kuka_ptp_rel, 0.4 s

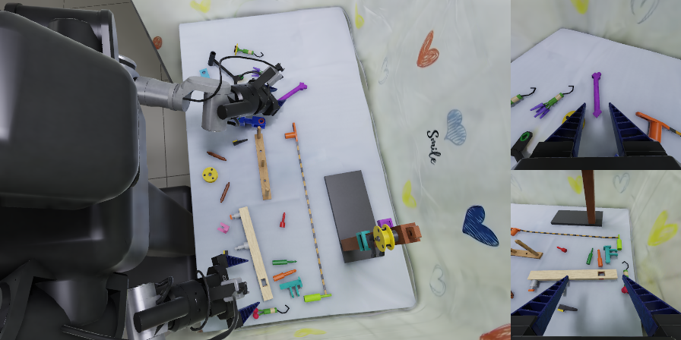R joints 48 -22 14 -142 -8 31 -88, 234 -218 104, 78 13 -61, 16 -99 -1, 103. L joints 6 18 -16 -113 -29 61 31, 387 324 52, 70 38 -60, 48 -88 0, 46. Camera 254 -169 970, 3 27 -96, 99 -12 0

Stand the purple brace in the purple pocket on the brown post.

L: PTP_REL {A1 -0.59, A2 1.37, A3 -2.23, A4 1.54, A5 -2.46, A6 0.02, A7 -4.82}
L: GRIP(45.2)
